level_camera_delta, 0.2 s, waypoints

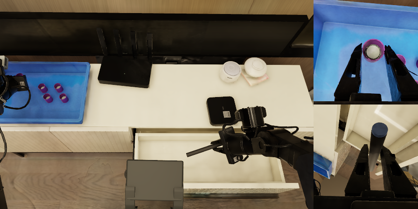R 207 767 226, -44 87 22, 32 38 -87, 14. L -489 753 475, -9 62 78, 99 0 11, 25. Camera 854, 2 90 44, 100 -2 0

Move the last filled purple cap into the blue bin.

R502509495492507502486 L494531499499499499493
